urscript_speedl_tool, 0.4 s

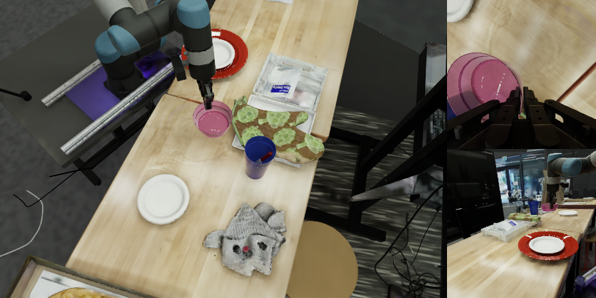R -49 768 553, 8 96 -27, -28 28 92, 4. Camera 900, 0 89 46, 100 0 0

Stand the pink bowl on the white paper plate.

speedl(in_tool([-0.081, 0.249, -0.083, 0.00, 0.00, 0.00]), a=5)
rq_move(254)
